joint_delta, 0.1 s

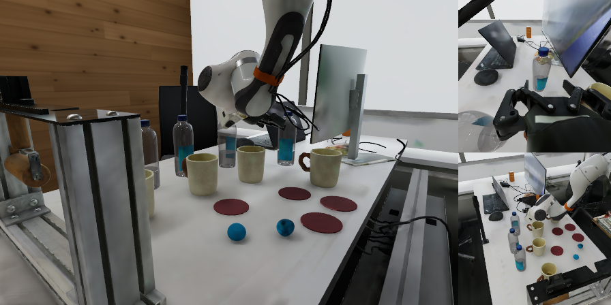R joints -9 43 -12 -93 -69 121 -51, 604 -410 158, -14 -88 -45, -99 16 0, 88. Camera 169 416 303, 59 -77 -25, -79 -61 0

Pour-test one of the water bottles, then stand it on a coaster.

R495505498503498508500501
